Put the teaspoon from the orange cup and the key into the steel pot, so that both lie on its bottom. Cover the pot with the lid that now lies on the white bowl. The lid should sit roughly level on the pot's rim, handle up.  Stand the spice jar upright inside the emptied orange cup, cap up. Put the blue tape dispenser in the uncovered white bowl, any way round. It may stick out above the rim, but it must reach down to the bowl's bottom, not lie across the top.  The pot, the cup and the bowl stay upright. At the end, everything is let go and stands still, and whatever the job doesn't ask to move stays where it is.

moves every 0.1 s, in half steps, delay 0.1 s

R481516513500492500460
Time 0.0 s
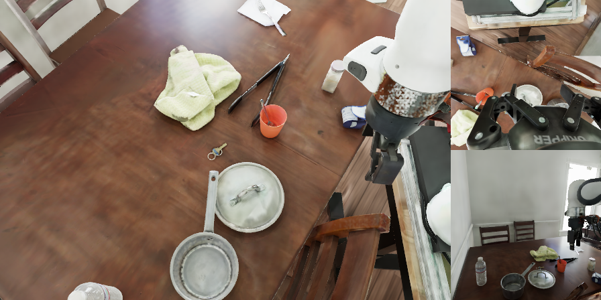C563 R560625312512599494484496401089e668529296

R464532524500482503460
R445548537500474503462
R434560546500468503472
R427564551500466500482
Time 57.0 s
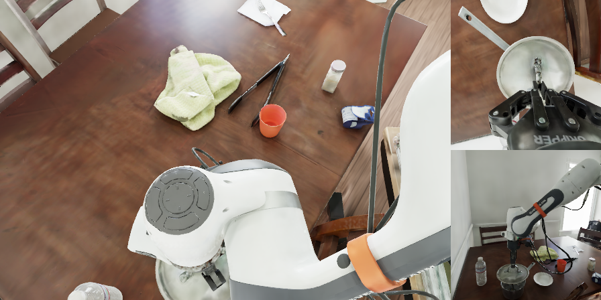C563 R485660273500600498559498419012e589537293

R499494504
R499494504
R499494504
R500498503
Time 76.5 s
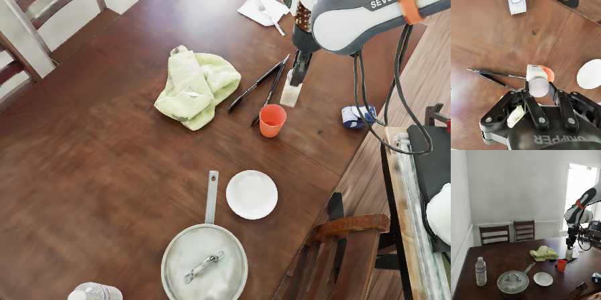C563 R540655383498600499476499403043e615526314

R467480477
R473480485502502494490
R475482486502500494490
R478484492502500494490
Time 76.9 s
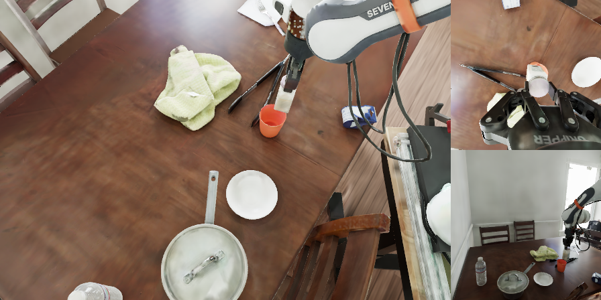C563 R536655378498600499477499403043e615526313

R478486495502502494490
R481486497502502494490
R480488499502502494490
R482488500502502494490
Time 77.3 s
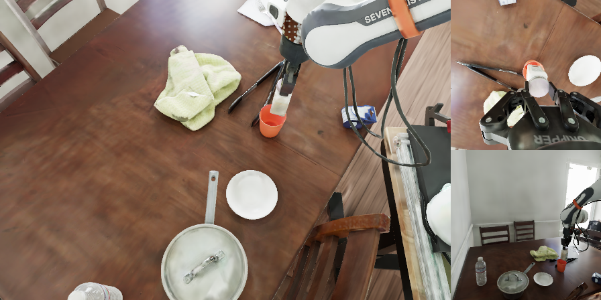C563 R533654375498600499478499402043e614526313

R482488500502502494490
R482488500502502494490
R485486503502502494490
R489486506502504494490
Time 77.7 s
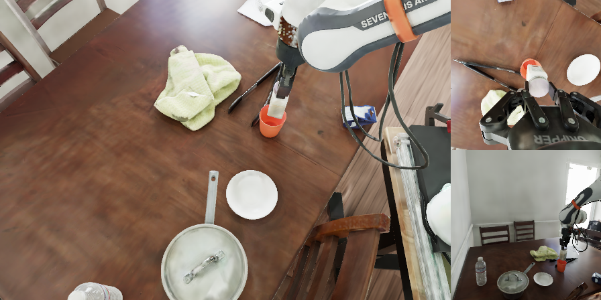C563 R531655373498600499479499402043e613526312

R492486509502504494490
R495486512502504494490
R495486512502504494490
R497486510502504494490
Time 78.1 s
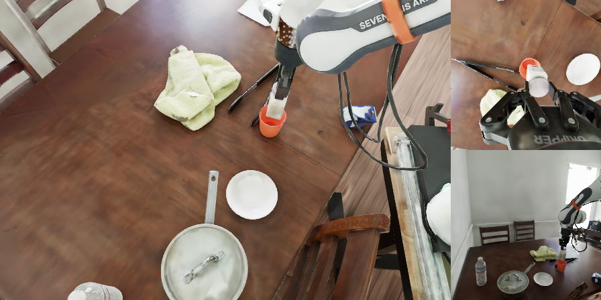C563 R530655373498600500479499402043e613526312

R498486509501502493490
R499490507
R502496507
R503500505
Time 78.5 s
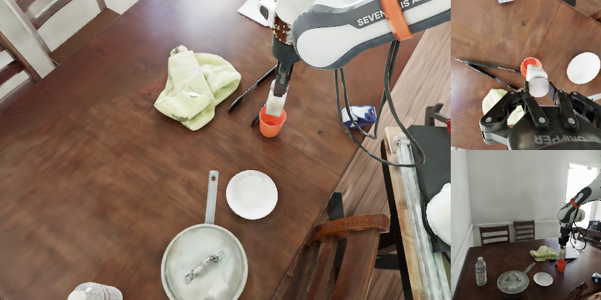C563 R530653374501600500478500402043e612527313

R504502501
R504502498
hold
hold
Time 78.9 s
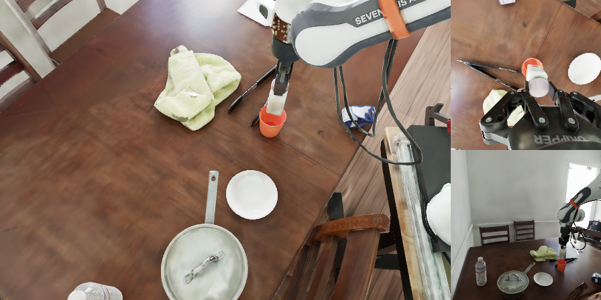C563 R530653375502600500478500403043e611527313

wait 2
R499522502
R495544503
R493570505
R489588506
R486598504
R487596500499500507490
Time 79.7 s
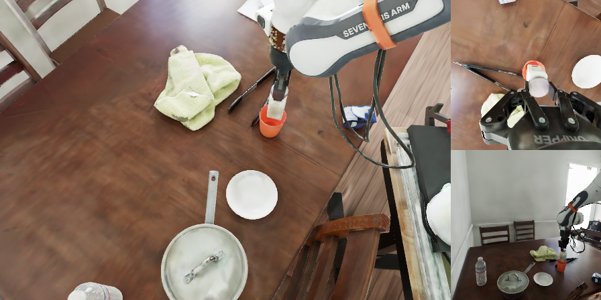C563 R531661375504600500477501403043e607529315

R489576498499500507490
R490564497499498507490
R491550498499498507490
R491542498498498509490
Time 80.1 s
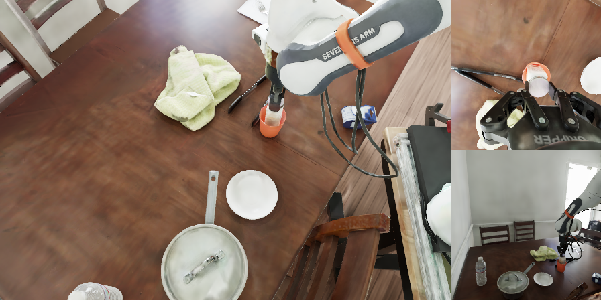C563 R530672375505600501477502403043e599533317

R491530498498498509490
R494528498498500509490
R497524497501500508490
R498522496501500508490
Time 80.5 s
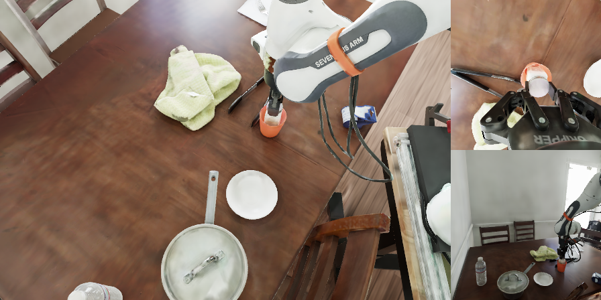C563 R530676375504600500477501403043e597534318

R498516496499500507490
R500512494498500509490
R498508496498500509490
R498506496498500509490
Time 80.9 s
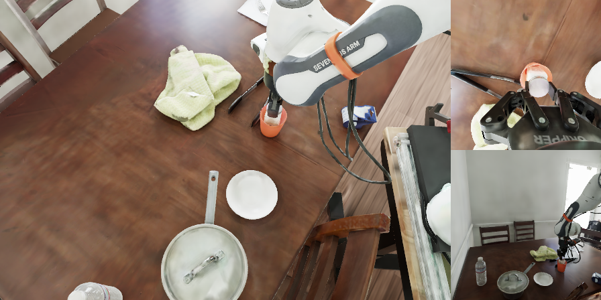C563 R530678375504600501477502403043e596535318

R500510497499498507490
R500514497499498507490
R501516498499500507490
R501518498
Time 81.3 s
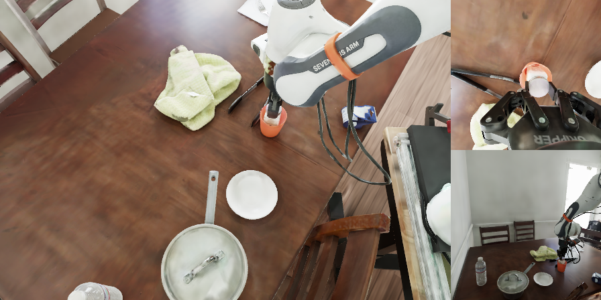C563 R530679375503600501478501403043e595535318

R500518500
R500518500
R500514500
R500510500
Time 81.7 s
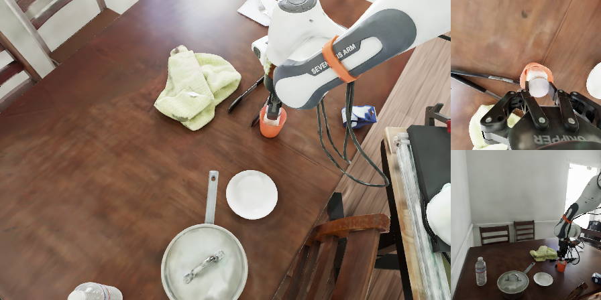C563 R530680375502600501477501403043e595536319

R500508500499498504525
R501508498499498504525
R501508498500500503525
R504508498499500502518
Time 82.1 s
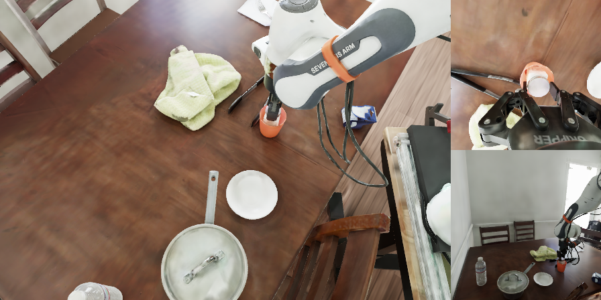C563 R529681375501600500478501403055e595536319

R504506498500500500509
hold
hold
hold
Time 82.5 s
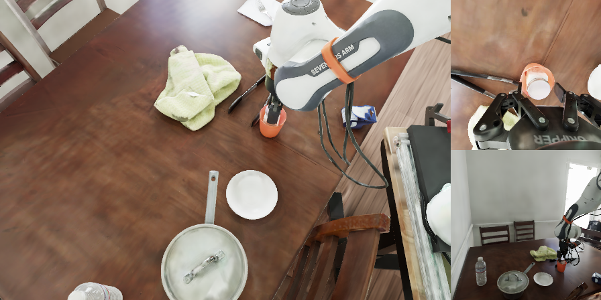C563 R530682375501600500478500403069e595536319

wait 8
R498466499
R497436500
R511404502500498500516
R530380502498496499516
R561406502498496496513
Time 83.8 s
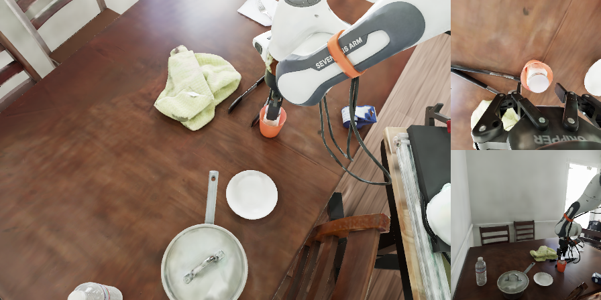C563 R529676376499600501479501402076e598534318

R587440501
R605480498498496496500
R612506499498494496500
R609516502498492496500
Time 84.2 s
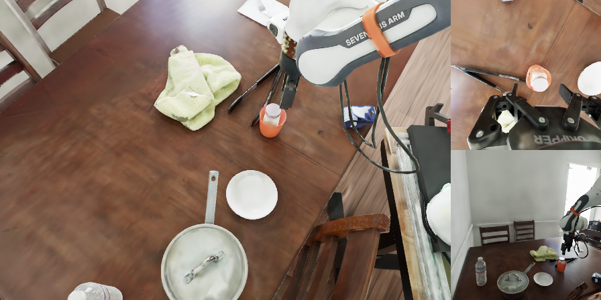C563 R538667377500600500480500402085e608529316

R605516506501492498500
R600512509501492498500
R597510510502492501500
R597508510502490501500
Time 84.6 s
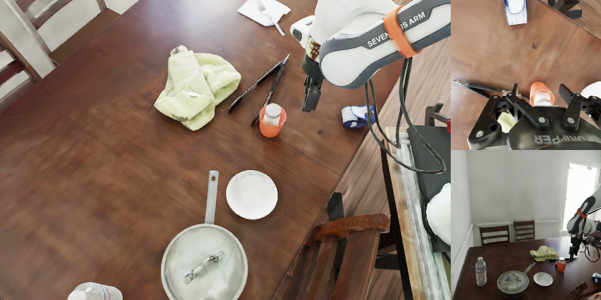C563 R552671378501600499483499401085e613527316

R597508510502490501500
R597508510502492501500
R596508511503492503500
R596508511503492503500
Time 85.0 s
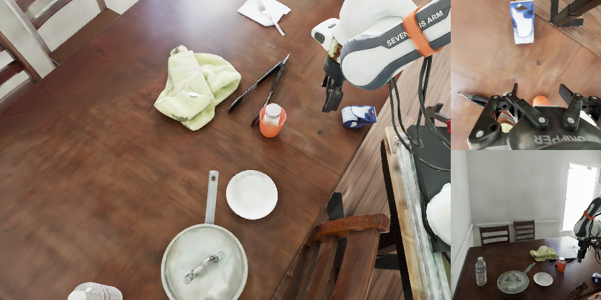C563 R566674380502600499486499401085e617526316

R594508510503492503500
R594508510502492501500
R593508511502492501500
R566502509502492501500
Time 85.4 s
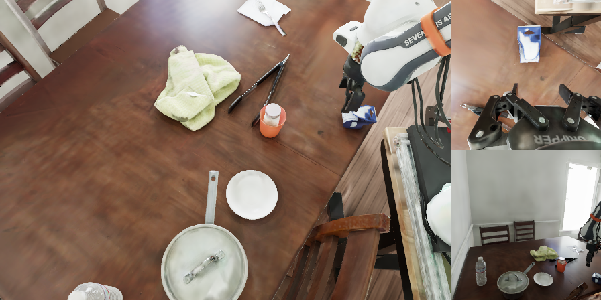C563 R580677382502600499490499401085e620525317

R557504510503494503500
R549508508503494503500
R547510506503494503500
R537508506
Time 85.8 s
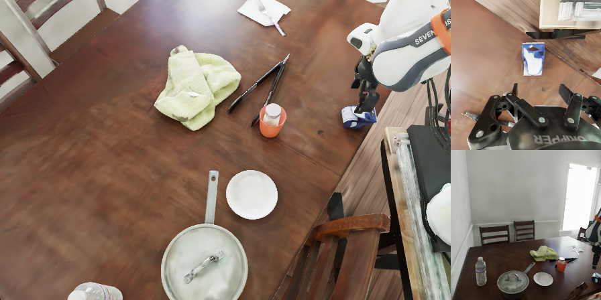C563 R589679383502600500493500400085e622525318

R526514507
R518518507
R513522509
R512524510
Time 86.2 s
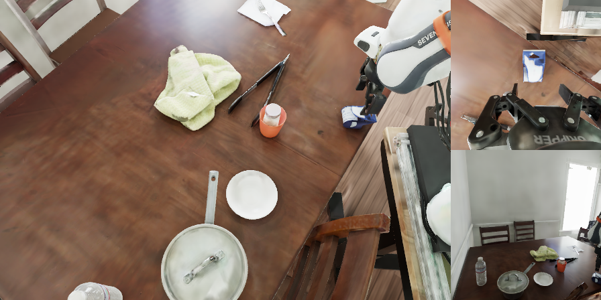C563 R592681382501600500494500400085e622525318

R511524509
R508522509
R508522509500498500500
R506518511
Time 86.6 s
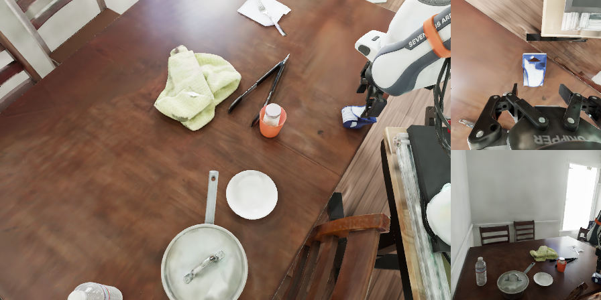C563 R594684382501600500494500400085e619527320

R504512511
R501506514
R498502514
R497500516
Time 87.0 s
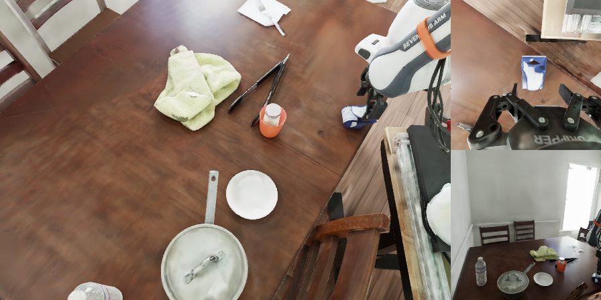C563 R595686382501600499495499400085e617527322

R497498516
R498500514
R498500511
R499502504
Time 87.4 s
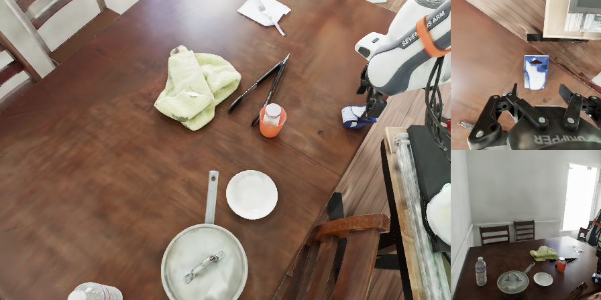C563 R595686383500600500495500400085e616528322

hold
hold
hold
hold
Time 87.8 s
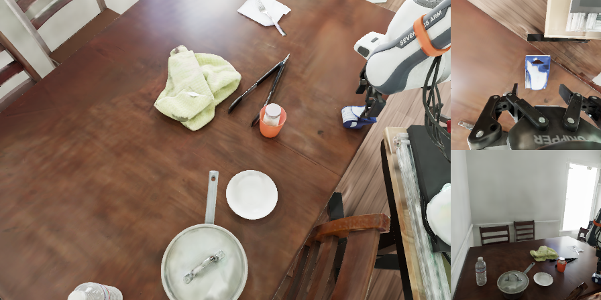C563 R594686384501600500495500400085e616528323

hold
R502518501500502500500
R504536501500504500500
R506544502
R507548504
R506546505
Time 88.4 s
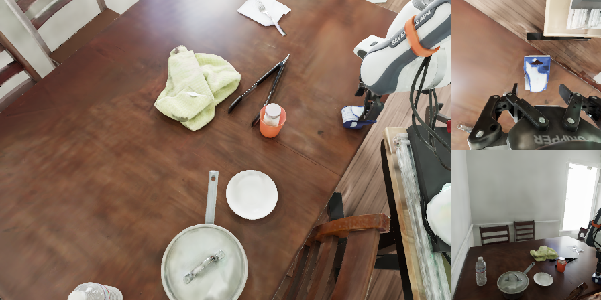C563 R594690383500600500493500400085e613530325

R503538508
R502532507
R501526508
R500518506
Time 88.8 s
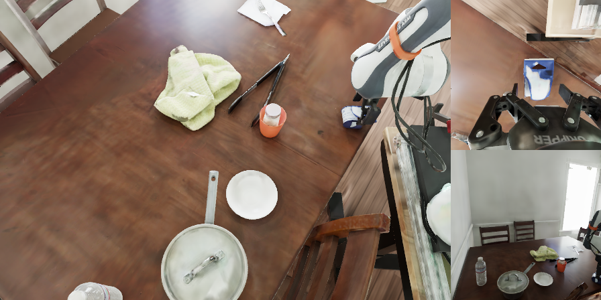C563 R595695383501600500493500400085e609533330

R502516504
R502516501
R503518500
R502514501
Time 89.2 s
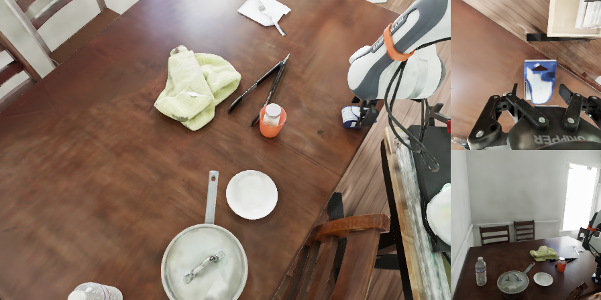C563 R595698383501600500493500400085e607534332

R503510503
R502504504
R500502503
R500500503502500501460
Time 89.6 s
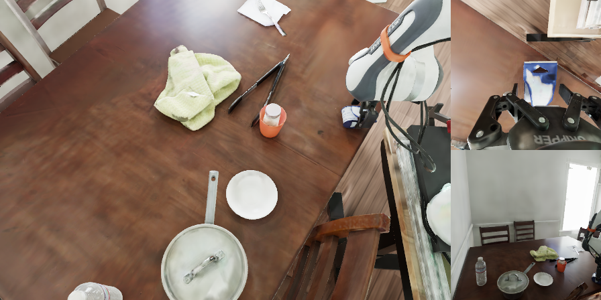C563 R595699383501600499493499400085e607535333

R500500503502500501460
R500500503500500500460
R502500501500500500460
R500500500500500500460
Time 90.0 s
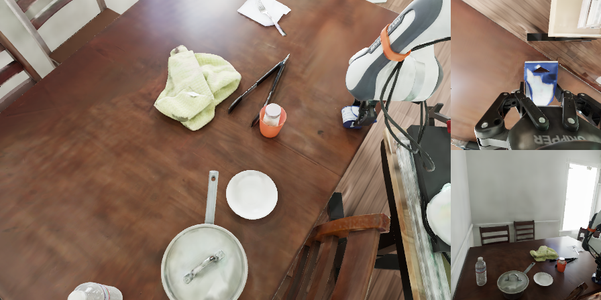C563 R595699383500600500493500400058e607535334

R500502500500500500460
R500502500500500500460
R500502500500500500460
hold
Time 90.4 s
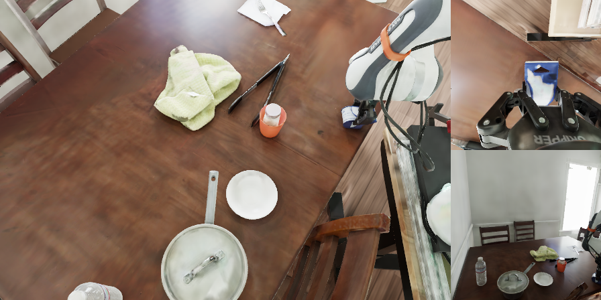C563 R595699383500600500493500400053e607535333

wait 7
R500484500
R500468500
R498430499
R495394493
R472374468497496500490
R454368440496490505490
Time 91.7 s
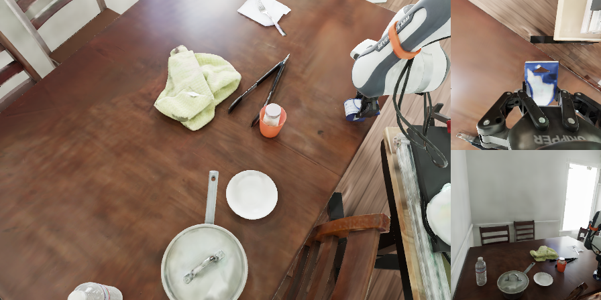C563 R596693388503600502495502400053e610532329

R437396414495488506490
R429428402495488506490
R430458400493488505490
R432478404494488500490
